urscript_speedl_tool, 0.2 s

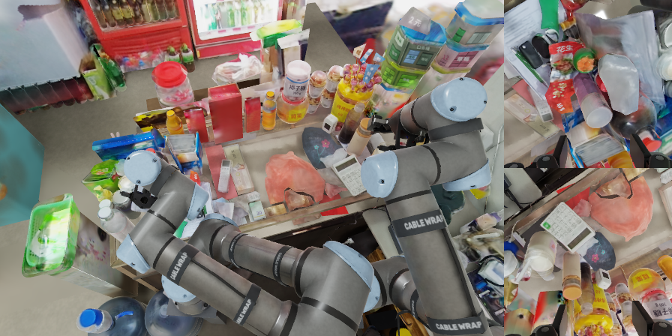R 374 634 504, 4 89 46, -97 -8 22, 62. L -271 802 464, -13 88 45, -95 -25 21, 61. Camera 1097, 1 85 52, 100 -1 0

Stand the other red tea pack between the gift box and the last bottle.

halt
